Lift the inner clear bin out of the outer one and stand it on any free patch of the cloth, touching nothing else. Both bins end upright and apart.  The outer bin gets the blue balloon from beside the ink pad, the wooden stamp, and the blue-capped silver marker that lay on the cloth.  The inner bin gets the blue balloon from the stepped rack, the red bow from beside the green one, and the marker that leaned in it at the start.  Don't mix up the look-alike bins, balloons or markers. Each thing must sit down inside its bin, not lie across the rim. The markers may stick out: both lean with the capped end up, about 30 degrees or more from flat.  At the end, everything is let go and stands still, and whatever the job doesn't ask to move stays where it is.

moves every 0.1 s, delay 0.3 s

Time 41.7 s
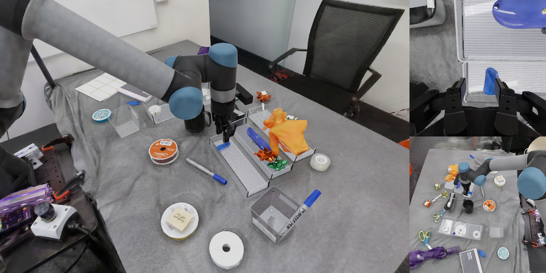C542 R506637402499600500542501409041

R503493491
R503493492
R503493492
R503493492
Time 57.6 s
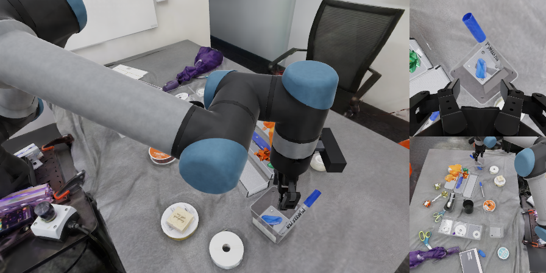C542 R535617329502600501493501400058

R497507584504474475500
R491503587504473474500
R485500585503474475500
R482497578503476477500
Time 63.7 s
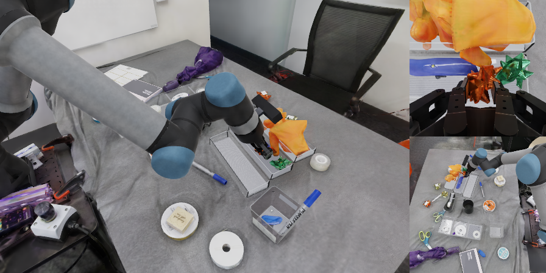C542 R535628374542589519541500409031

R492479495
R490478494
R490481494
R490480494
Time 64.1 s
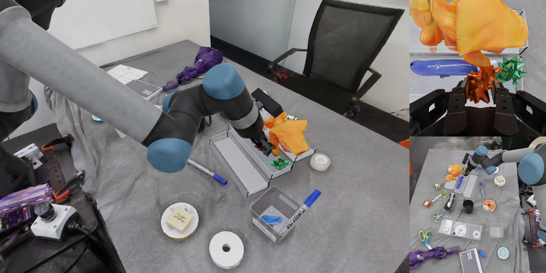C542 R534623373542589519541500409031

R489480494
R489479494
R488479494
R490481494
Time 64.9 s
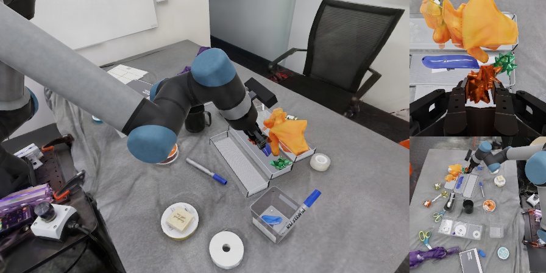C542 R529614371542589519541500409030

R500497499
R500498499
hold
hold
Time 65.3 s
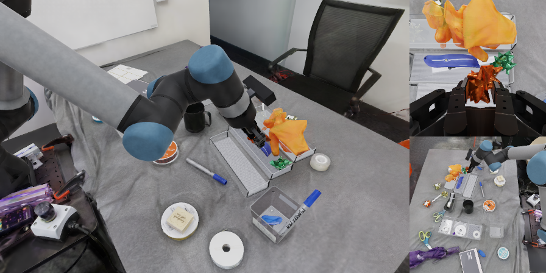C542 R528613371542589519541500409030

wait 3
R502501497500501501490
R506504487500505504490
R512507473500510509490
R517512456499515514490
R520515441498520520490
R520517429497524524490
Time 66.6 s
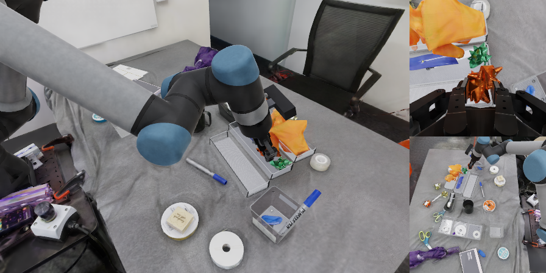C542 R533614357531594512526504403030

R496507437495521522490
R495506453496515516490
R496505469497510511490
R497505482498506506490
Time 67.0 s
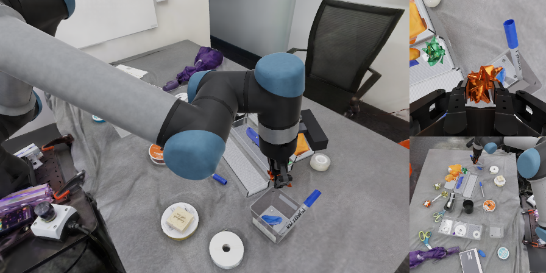C542 R535617338511599504503503400030

R498505491499503504490
R499505496
R500505498
R500505499
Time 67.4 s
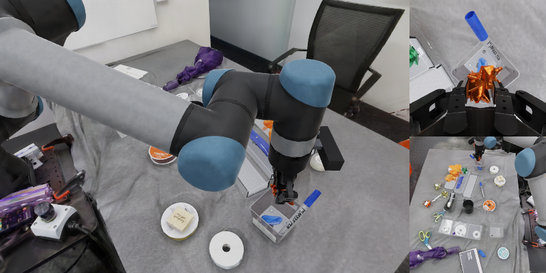C542 R534617329501600500492500400030

R500505499
R500504500
R500502500
hold
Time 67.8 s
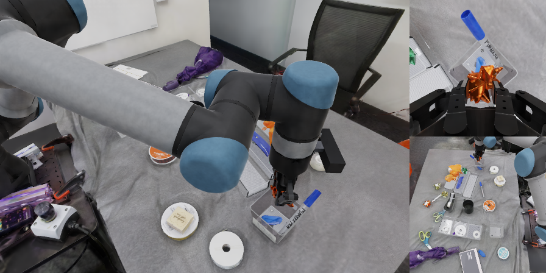C542 R534617328500600500491500400030

hold
hold
hold
R501516500
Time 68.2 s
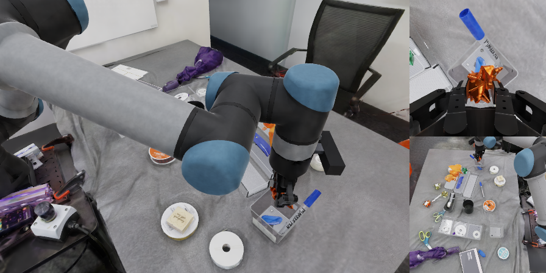C542 R534618328499600500491500400030

R500548500
R500565500
R499558500
R499543500
R498525500
R499514500
R499507500
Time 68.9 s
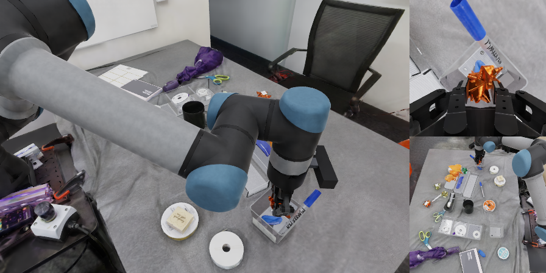C542 R534630328500600500491500400030

R499504500
R499503500
hold
hold
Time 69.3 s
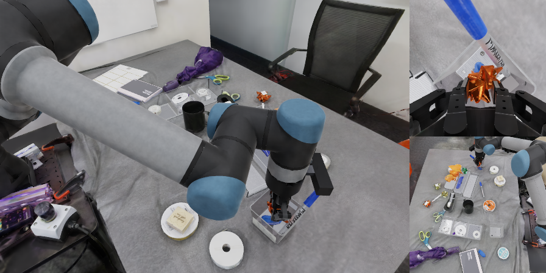C542 R534634328500600500491500400029

hold
R500499500500500500526
R500499500500500500526
R500499500500500500526
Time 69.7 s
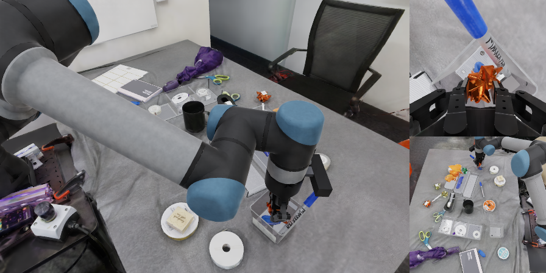C542 R533635328499600500491500400029

R500499500500500500526
R500499500500500500526
R500499500500500500511
hold
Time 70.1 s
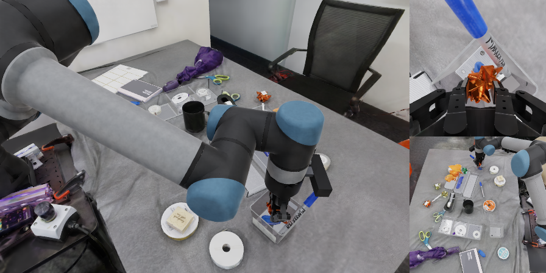C542 R533635328499600500491500400037

hold
R500493500
R501487500
R501481500
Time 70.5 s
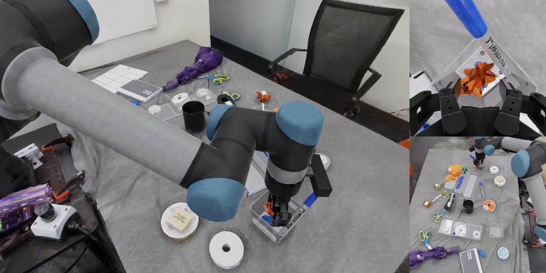C542 R533635328499600500491500400055

R501476500
R501473500
R502472500500500499509
R502471500500500499509
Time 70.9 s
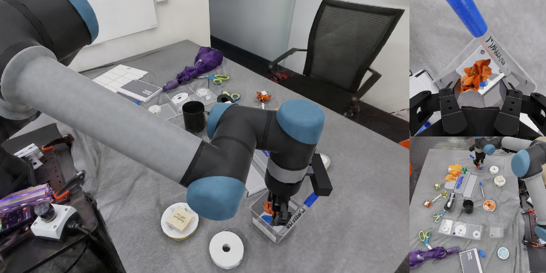C542 R533634328499600500491500400055

R502470500500500499509
R502471500500500499509
R502477500
R501483499
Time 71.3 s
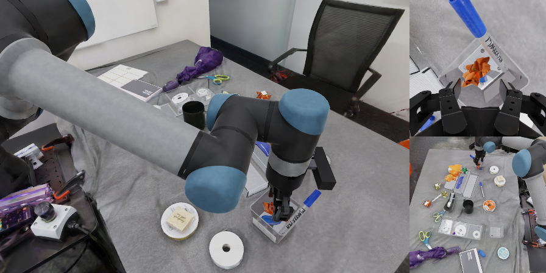C542 R533628328499600500491500400058

R501488499
R501491499
R502493499
R502494500
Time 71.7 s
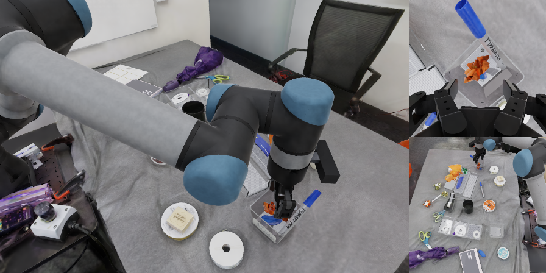C542 R533624328499600501491500400064

R502494500
R501496500
R501497500
hold
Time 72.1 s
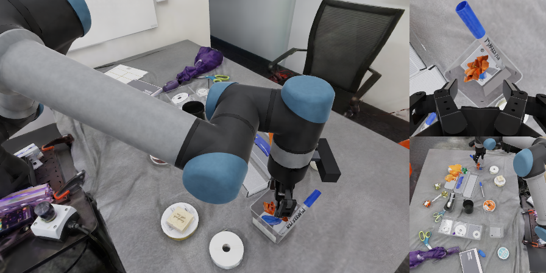C542 R533623328499600500491500400064

hold
hold
hold
R499502500
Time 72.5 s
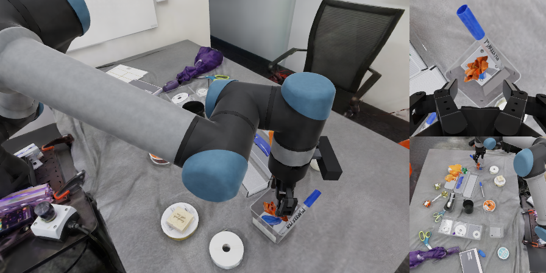C542 R534622328500600500491500400064

R499502500
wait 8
R497500499500501500500
R488500497500504500500
R474501494500508500500
R456501491500513500500
R437502490500518500500
R420504490500522500500
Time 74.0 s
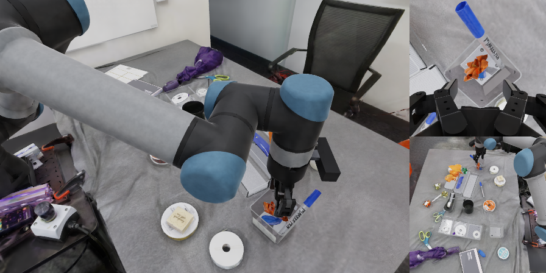C542 R532622328499600500490500400064

R405506493500525499500
R395508497500527499500
R389510502500527499500
R390511506500526500500
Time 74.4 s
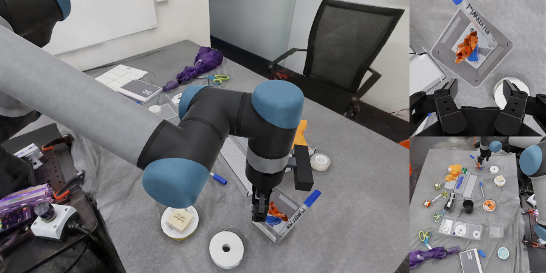C542 R519623325499600500477500403064

R397512510500524500500
R411511511500520500500
R432508510499515500500
R455505507499510500500
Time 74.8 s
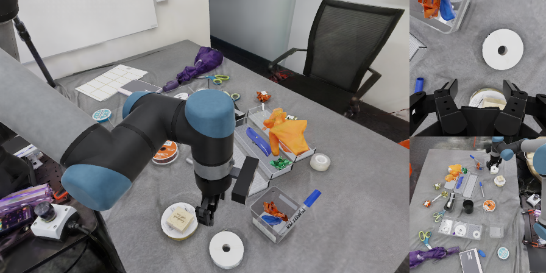C542 R493626325500600501457500410064

R474503504499506500500
R487501502500503500500
R494500501
R498499500
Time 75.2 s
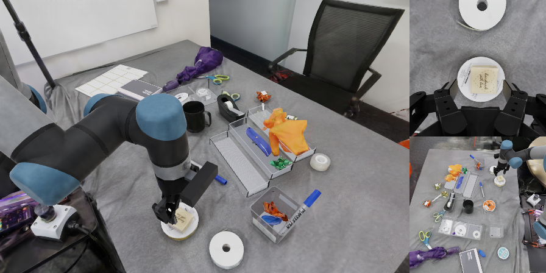C542 R476628328500600500445500417064

hold
hold
hold
hold
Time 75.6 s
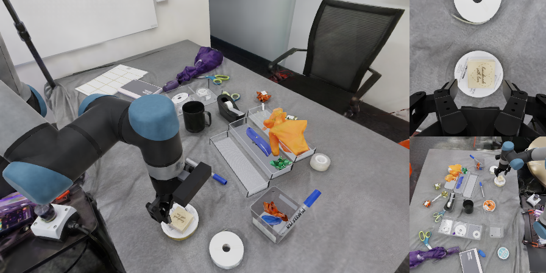C542 R473628328500600500443500418064

hold
R501503499
R502506497500498500500
R502512497
R502518497
R501522498
R500524499
R500524500
R500523500
R499519500
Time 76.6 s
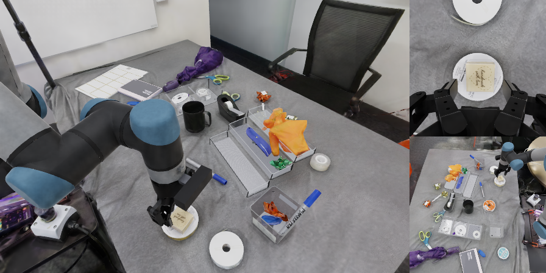C542 R474631327500600500444500417064

R499516500
R499512501
R499509501
R499507501
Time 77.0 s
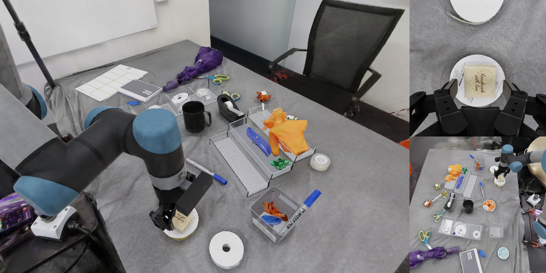C542 R474635327500600500444500417064

R499506501
R499505501
R499504501500500500460
R500503500500500500460
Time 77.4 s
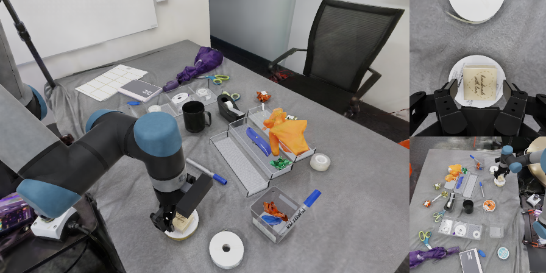C542 R474637327500600500444500417064

R500502500500500500460
hold
R500500500500500500460
R500497500500500500460
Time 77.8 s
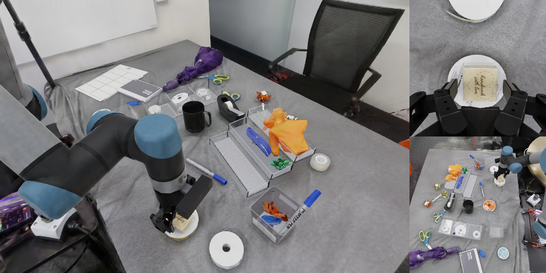C542 R474638327500600500444500417060

R500497500500500500460
R500497500500500500460
R500497501
R500497501
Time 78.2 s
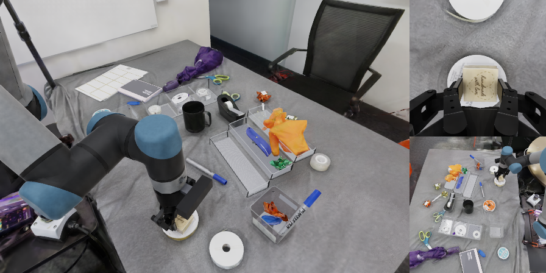C542 R474638327500600500444500417046

R500497500
R500497500
R500492500
R501486500
R501481500
R501478500
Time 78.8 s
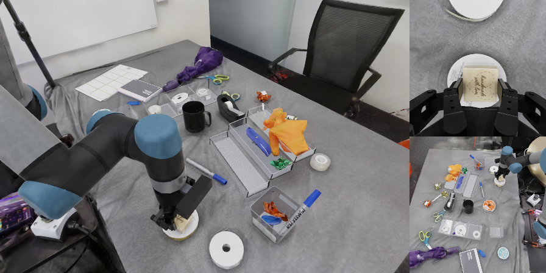C542 R473638327500600500444500417046

R501476499
R501480499
R501485499
R502491499
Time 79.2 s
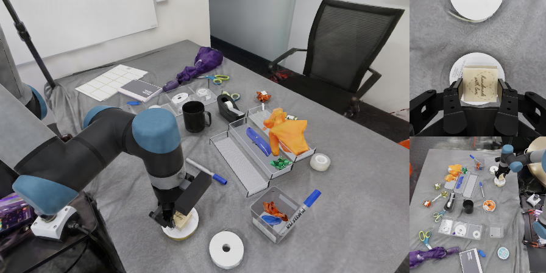C542 R473634327500600501444500417046

R502495499
R502497499
R501498500
R501499500
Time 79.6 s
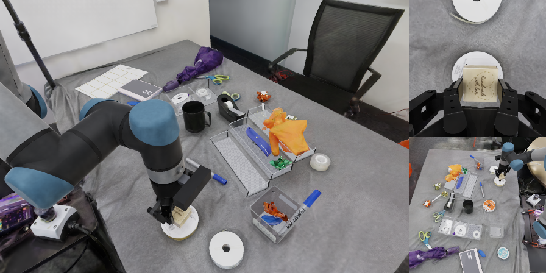C542 R473630327500600500444500417046

hold
hold
hold
R500500510
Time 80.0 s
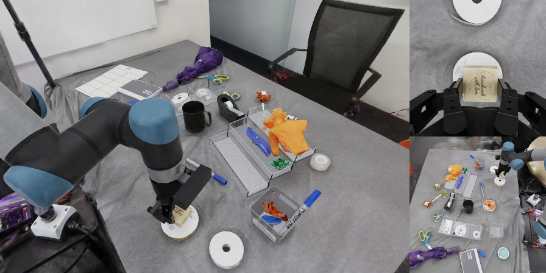C542 R473629327500600500444500417046

R498497536500497500490
R493492574500493500490
R482487618500489500490
R482489604500490500490
R466487632500487500490
R471490600500490501490
R451488626500487501490
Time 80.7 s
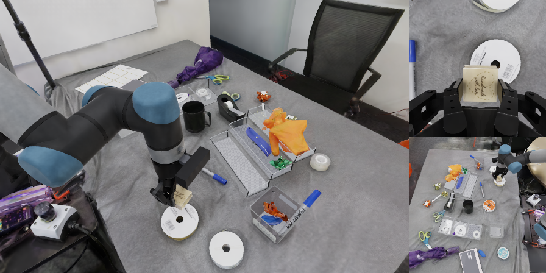C542 R473628342500600500448500415046

R459492597500490501490
R436490621500487500490
R447493592500490500490
R423492611500487500490
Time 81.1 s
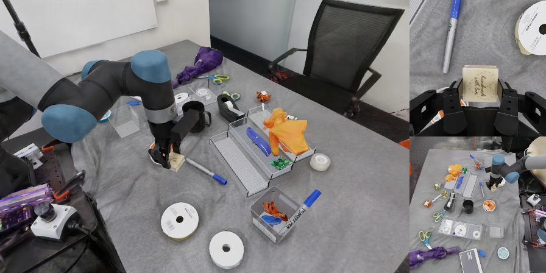C542 R466624370500600500456500410046

R438494583500490500490
R416494595500487500490
R400495596500486501490
R416497576500488501490
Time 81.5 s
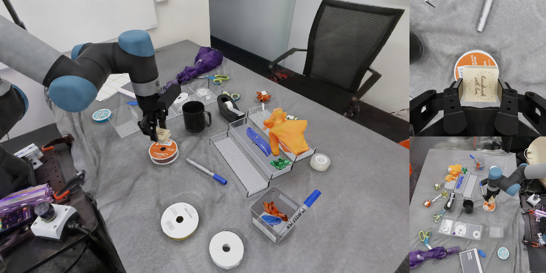C542 R452622396500600500465500406046

R409497571500488501490
R414499558500489501490
R427500545500491500490
R447500530499494500490
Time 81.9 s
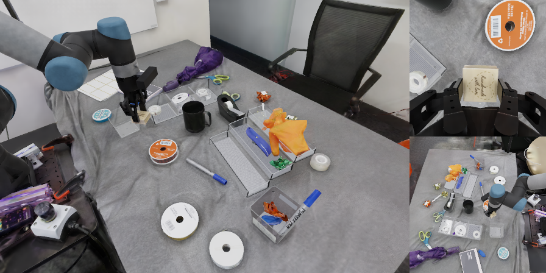C542 R432620418500600500475501403046

R466501517499496500490
R481501508
R490502503
R495502501
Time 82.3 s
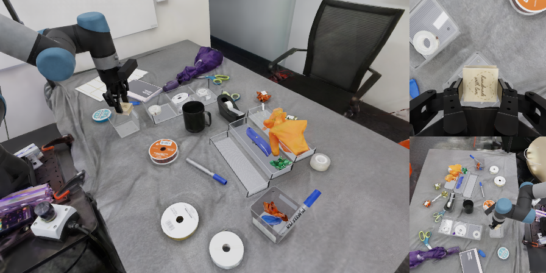C542 R415620429500600500483500402046

R497502500
R498502499
R499501499
hold
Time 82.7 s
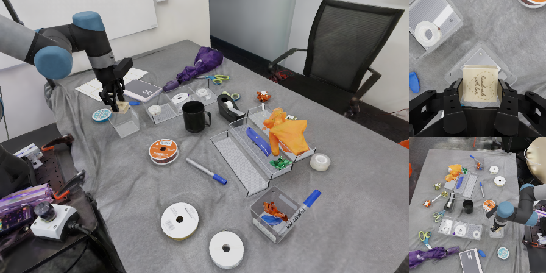C542 R412620431500600500484500401046

hold
hold
hold
R501511500
